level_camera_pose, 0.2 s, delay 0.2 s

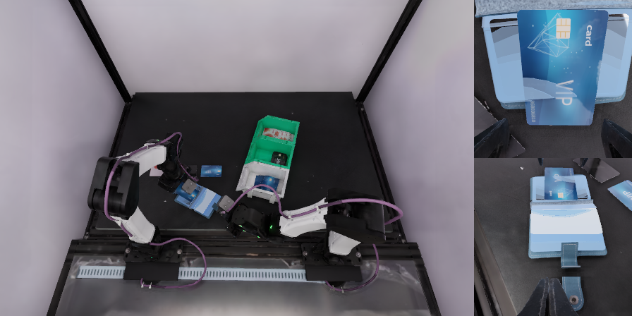R -63 893 304, -70 58 43, 53 0 85, 0. L -244 931 439, 5 100 -3, -51 0 -86, 66. Camera 965, -1 86 51, 100 2 0
R484723326430558543553500585000 L439733360505600497449500414066

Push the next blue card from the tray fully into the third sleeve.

R484723326431557543553500585000 L439737359505600496448499415066
